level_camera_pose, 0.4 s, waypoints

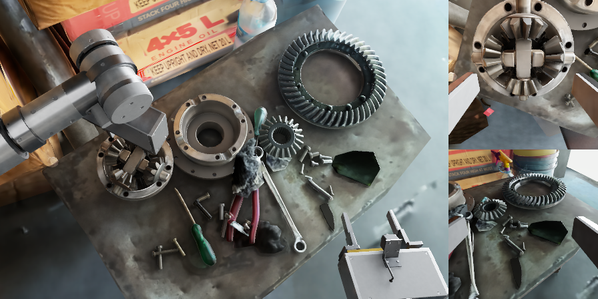R 311 759 142, -8 37 93, 100 3 7, 80. L -131 752 283, -1 100 -1, 89 0 -45, 69. Camera 938, 6 94 34, 100 -6 0
R578690286492537593600503507080 L467688321499600499589500455069

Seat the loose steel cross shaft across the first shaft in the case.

R578690286492537593600503507079 L469678324500600500589500455080
